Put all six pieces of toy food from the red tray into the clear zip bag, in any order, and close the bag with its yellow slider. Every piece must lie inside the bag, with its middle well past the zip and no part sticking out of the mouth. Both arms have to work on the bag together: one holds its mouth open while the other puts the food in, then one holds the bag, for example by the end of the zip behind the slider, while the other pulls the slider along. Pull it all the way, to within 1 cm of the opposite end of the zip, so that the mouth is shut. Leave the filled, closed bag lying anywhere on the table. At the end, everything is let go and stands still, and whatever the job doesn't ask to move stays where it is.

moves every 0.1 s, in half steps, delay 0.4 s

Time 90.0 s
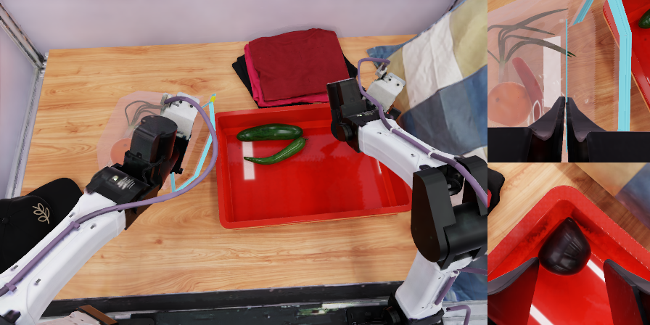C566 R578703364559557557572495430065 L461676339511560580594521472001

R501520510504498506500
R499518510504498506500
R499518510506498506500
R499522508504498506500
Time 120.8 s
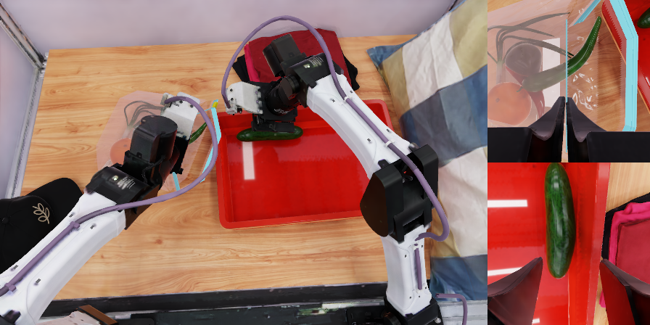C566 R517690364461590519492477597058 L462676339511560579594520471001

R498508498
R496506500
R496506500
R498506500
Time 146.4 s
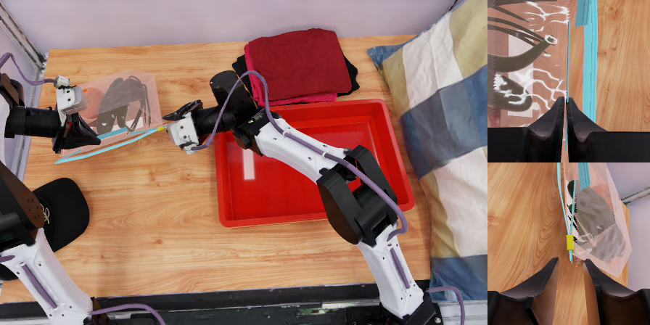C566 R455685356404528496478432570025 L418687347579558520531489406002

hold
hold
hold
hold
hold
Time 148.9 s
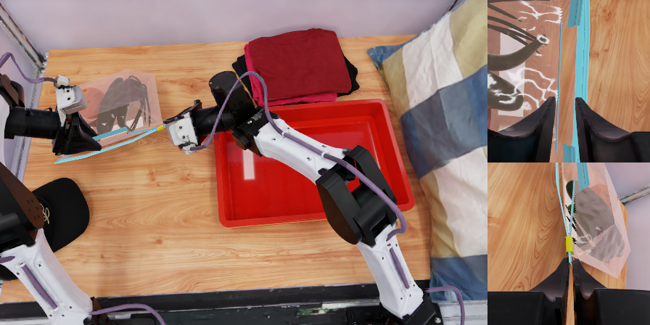C566 R454685356404528497478432570002 L418687345580558518532485407020

L495502512510502503500
L495502512508502503500
L497502512508502503500
L497502512508502503500
L497502512508502503500
L497502512508502503500
L497502512508502503500
L495502510508502503500
L495502510506500502500
L497502510
L497502508
L497502508
L495500508
L498500506
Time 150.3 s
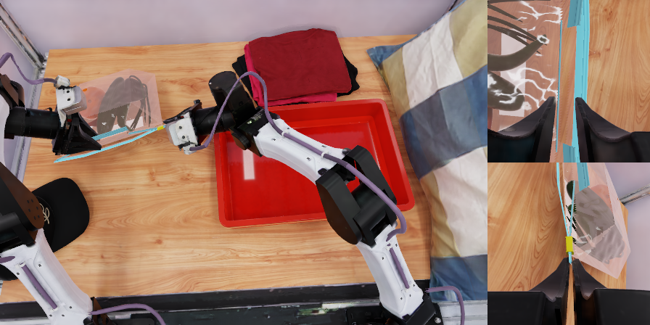C566 R454685356404528497478432570002 L418687346580558518532486406020

L498500506
L498500504
hold
L498472502
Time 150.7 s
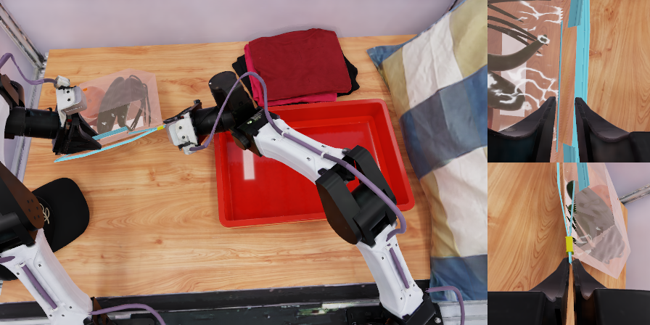C566 R454685356404528497478431570002 L418687346579558519532487406020

L500446502
L502430502500494502500
L508422499498486502500
L519440487490462503500
R504504502 L525444484489442509500
R504504502 L527444484491424515500
R504502506 L532440498495416516500
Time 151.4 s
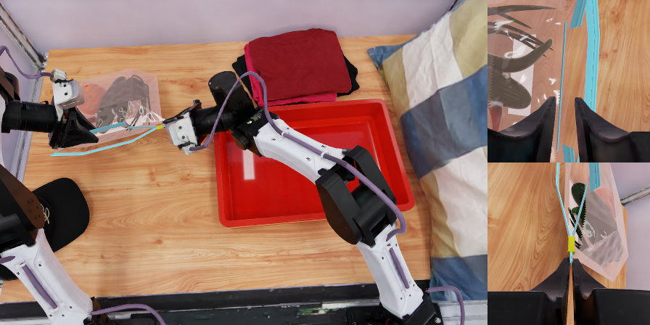C566 R454685356404527496478432570002 L417682349577559522535489407020

R503502510 L535450510495412514500
R503500510 L527466518495408514500
R504500506 L512476527497404516500
R502500504 L504478524497400516500
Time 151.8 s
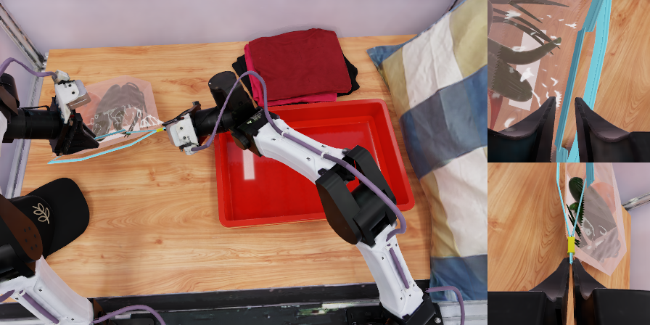C566 R454685355404527494477433570002 L420679343563568538559489420020

L503474522497404508500
L501470520500406502500
L501472516499414484500
L505474512498422470500
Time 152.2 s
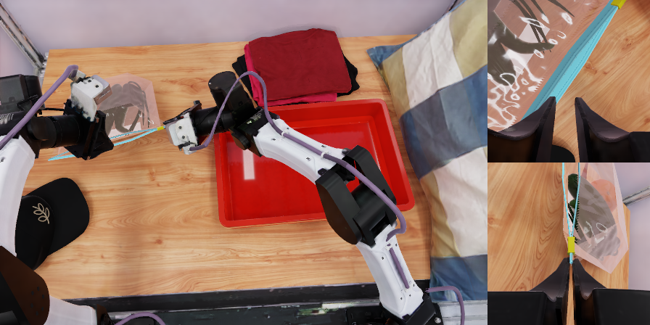C566 R454685356404528496478433570002 L427678341538576553586492449020

L513476509501428458500
L521474509501432452500
L526472508503436450500
L529466512503438448500
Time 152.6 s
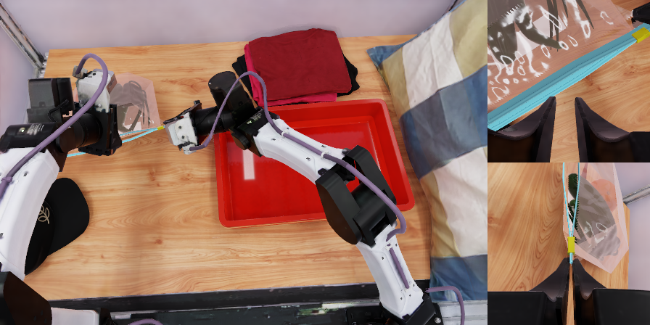C566 R454685356404528497478433570002 L430678342517579559598489486020

L531468512505438448500
L533468512505438448500
L533470512503438448500
L533466514503438448500
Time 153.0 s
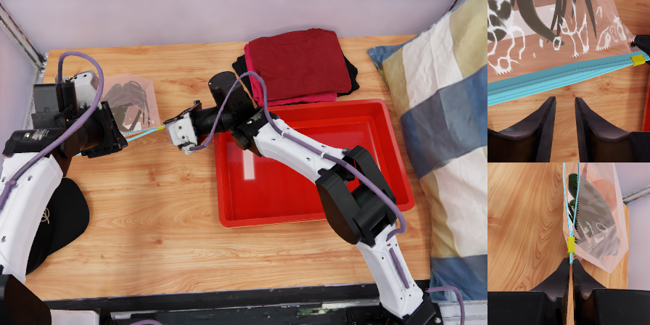C566 R454686356404528497478432570002 L432680341514578560593469518020

L531466516505438448500
L529468514505438448500
L529468514505438448500
L527466516505438448500
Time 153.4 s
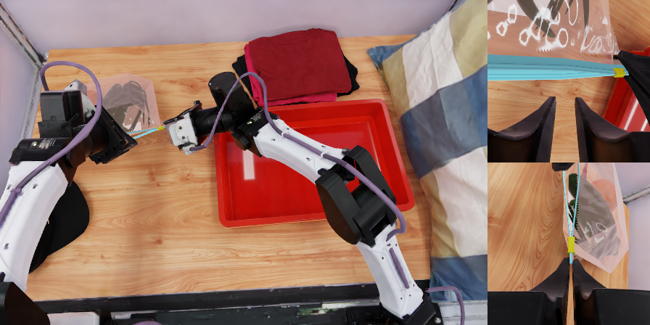C566 R454686356404528497478432570002 L438681340514577562572449547020

L527464518505438448500
L527466518505438448500
L525466516505438448500
L525468516503436448500
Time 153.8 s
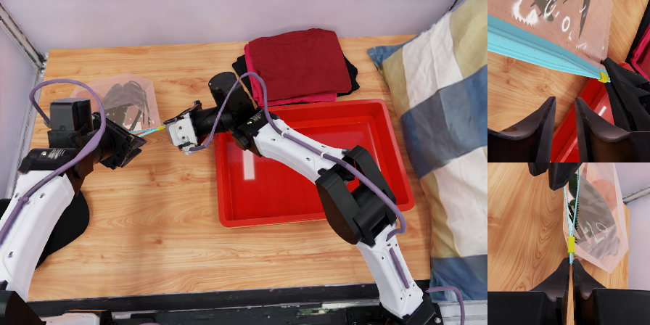C566 R454686356404528497478432570002 L444682340513576564542438566020

L523468516503436448500
L523468518503436448500
L511468515507452462500
L501468514508466476500
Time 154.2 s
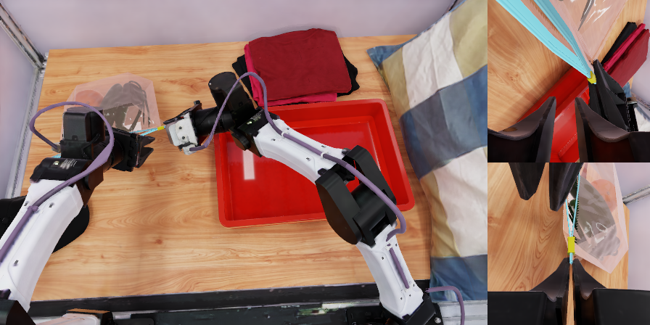C566 R454686356404528497478432570002 L448682339512575565512434574020

L493466516509480489500
L493466514510488495500
L495470510510494497500
L497470510510496499500
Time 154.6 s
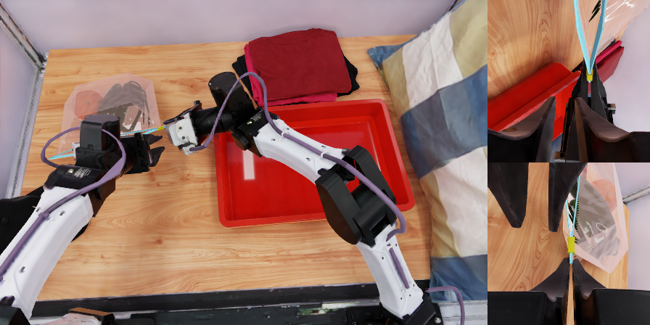C566 R454686356404528497478432570002 L452682340510575566481437575020

L497474508508498499500
L500482506
L500488504
L500492504
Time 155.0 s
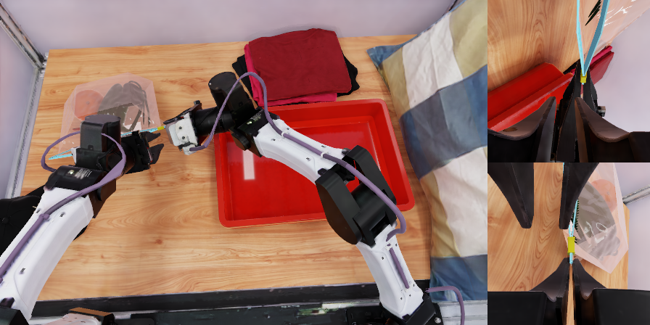C566 R454686356404528497478432570002 L452680341509573567477436573020

L500492504
L502492504
L502492504
L502492504
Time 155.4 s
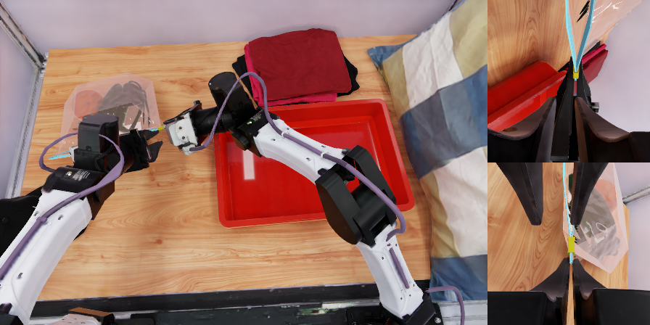C566 R454686356404528497478432570002 L452679341509572569476435572020

L500494502
hold
hold
hold
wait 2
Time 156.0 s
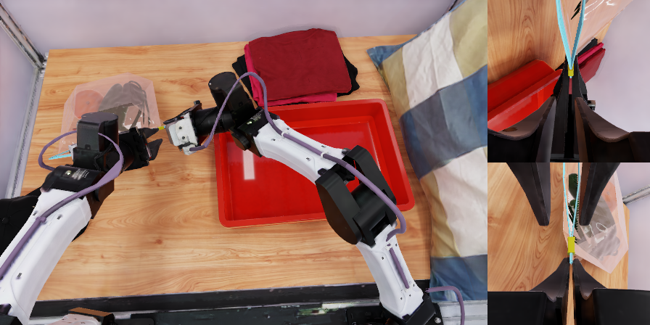C566 R454686356404528497478432570002 L452678342509571569477434571020

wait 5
L500508506
L499514512
L499518520
L500524526
L500526530
L498526528
L498520526
L496516526
L496518528
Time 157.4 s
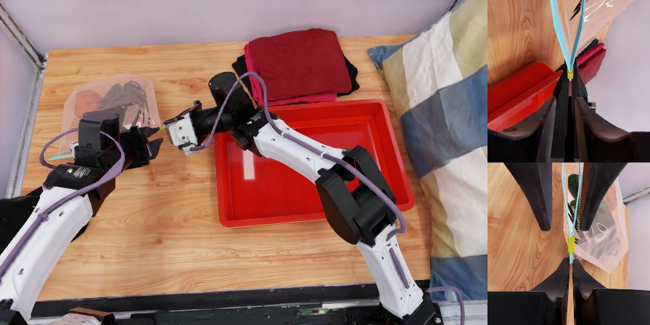C566 R454686356404528497478432570002 L452680343509572569477434572020

L494520528
L495518522
L493514518
L495510514
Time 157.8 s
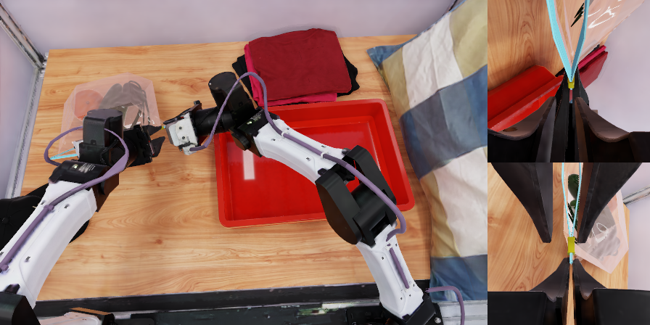C566 R454686356404528497478432570002 L452681346509572569478434572020

L495510512
L495512512
L495512510
L495510510
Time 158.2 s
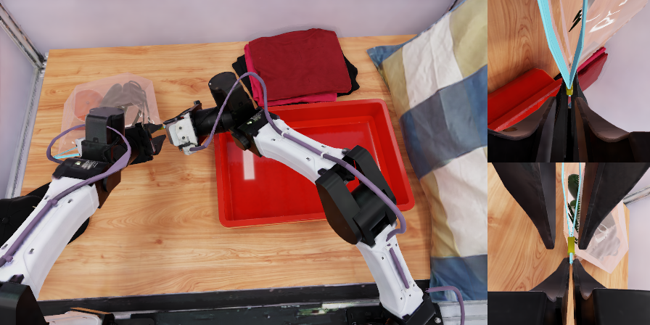C566 R454686356404528497478432570002 L452682347509572569478434572020

L498506506
hold
hold
hold
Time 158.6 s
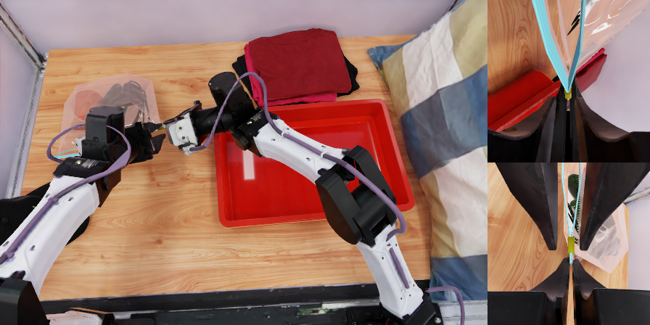C566 R454686356404528497478432570002 L452684348509572569477434572020

hold
hold
hold
L498500500
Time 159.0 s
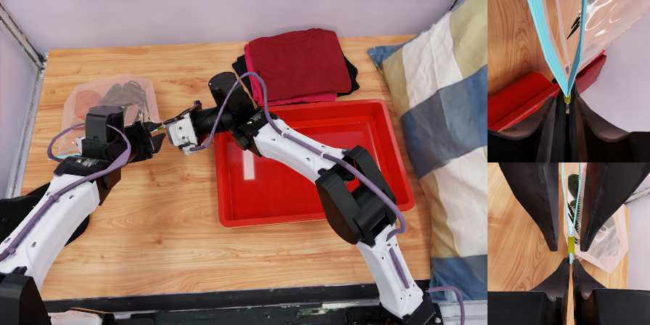C566 R454686356404528497478432570002 L452683349509571569477434571020

L498500502
L498502502500500500494
L498502500500500500494
L500504500498500502490
L500504500498500502492
L500504500498500502493
L498500500500500500495
L498500500500498500495
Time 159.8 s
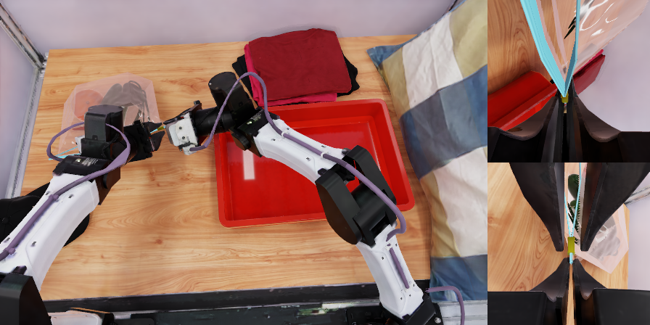C566 R454686356404528497478432570002 L452683349509571570477434571013

L498500500500498500495
L498500500500498500495
L498500500500500500504
hold
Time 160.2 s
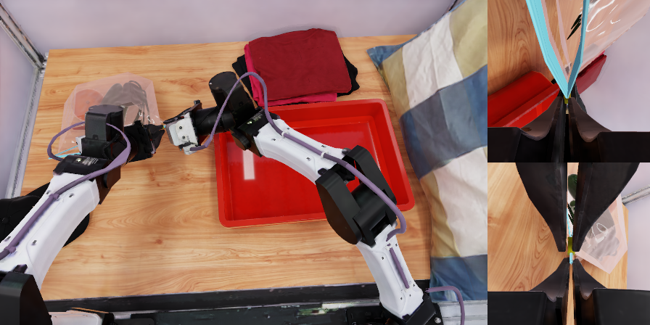C566 R454685356404528497478432570002 L452683349510572569477434572006

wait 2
L486500495
L475500490
L457500485
L445500480
L428500473
L416498468502496504500
L406498464502494506500
L406498464502494506500
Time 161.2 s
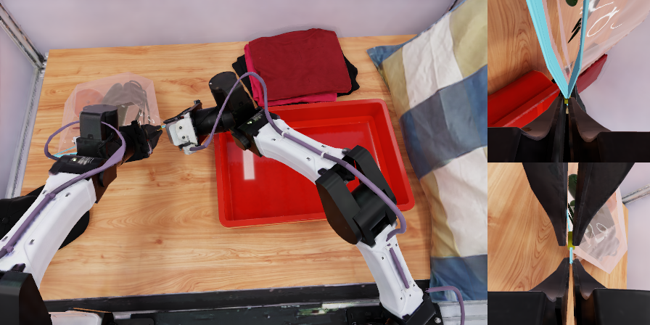C566 R454685356404528497478432570002 L448684348513572568477435573006

L408496464504496506500
L410496464504496504500
L412496464504498504500
L416494464
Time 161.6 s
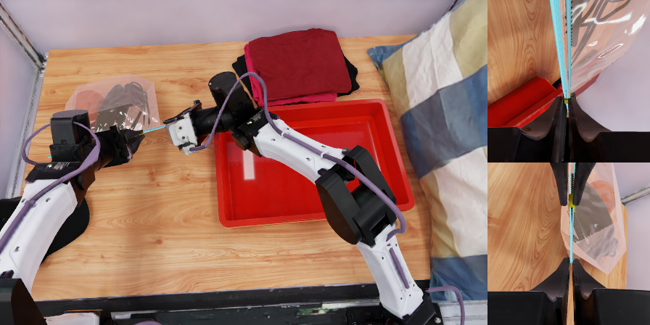C566 R454685356404527497478432570002 L437684345513572568476436573006

L418494464
L420492465
L422490465
L424490467
